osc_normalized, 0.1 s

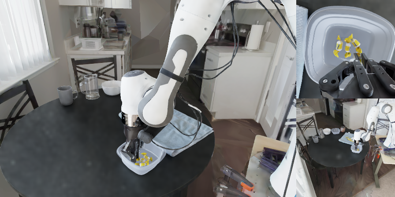R 508 127 34, 0 -1 -100, -5 100 -1, 14. Camera 152 589 550, 50 -76 -41, -83 -55 2

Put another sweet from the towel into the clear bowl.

[0.003, -0.005, 0.056, 0.000, 0.000, 0.000, 0.31]
